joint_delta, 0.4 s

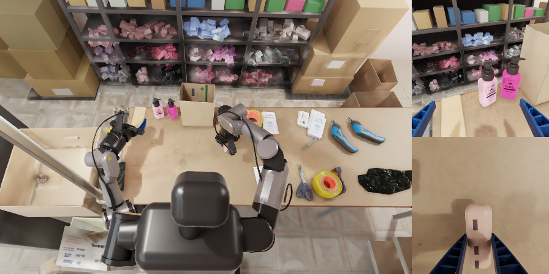R joints -101 -44 99 -61 69 -72 -65, 491 -153 48, 0 0 -100, -21 98 0, 29. L joints -22 20 30 -115 -129 -67 -65, 539 304 212, 93 -28 -24, -29 -96 -1, 101. Camera -91 -36 1176, 48 -1 -88, 2 -100 2

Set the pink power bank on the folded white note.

R488300528243537544565489
